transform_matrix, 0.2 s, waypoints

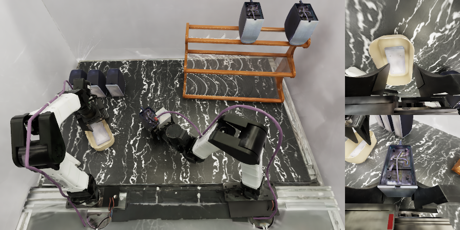R 279 57 56, 74 62 -26, 64 -77 0, 61. L 310 320 45, 24 9 -97, 47 -88 4, 69. Camera -139 -20 849, 51 0 -86, -4 -100 -2
right matrix: 0.199 0.640 0.742 0.279 0.167 -0.768 0.618 0.057 0.966 0.001 -0.260 0.056; gripper: 0.061
left matrix: 0.852 0.465 0.241 0.310 0.458 -0.885 0.086 0.320 0.254 0.037 -0.967 0.045; gripper: 0.069

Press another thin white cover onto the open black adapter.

right matrix: 0.195 0.643 0.741 0.277 0.170 -0.766 0.620 0.056 0.966 0.005 -0.259 0.052; gripper: 0.040
left matrix: 0.853 0.463 0.242 0.305 0.455 -0.886 0.092 0.321 0.257 0.031 -0.966 0.081
